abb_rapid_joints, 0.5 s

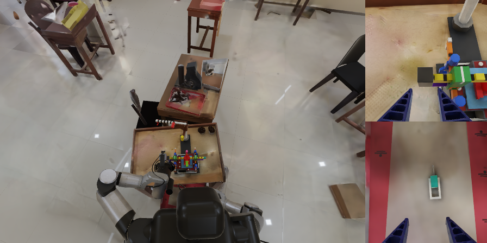R joints -18 -30 63 -84 -36 37 -116, 188 -29 -143, 9 49 -87, 97 -23 -3, 45. L joints -79 63 -91 -138 22 80 -19, 405 133 193, 73 -6 -68, -4 -100 4, 32. Camera 51 19 1338, 50 -1 -87, -4 -100 -2
T_ROB_R: MoveAbsJ [-17.8,-29.5,63.3,-83.6,-35.9,36.8,-115.5], vmax, fine, tool0;
T_ROB_R: g_MoveTo 44.7;
T_ROB_L: MoveAbsJ [-79.4,63.2,-90.8,-137.9,21.6,80.4,-19.0], vmax, fine, tool0;
T_ROB_L: g_MoveTo 31.8;

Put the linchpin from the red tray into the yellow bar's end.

T_ROB_R: MoveAbsJ [-20.3,-26.3,65.1,-76.4,-37.9,33.7,-118.8], vmax, fine, tool0;
T_ROB_R: g_MoveTo 45.0;
T_ROB_L: g_MoveTo 32.6;
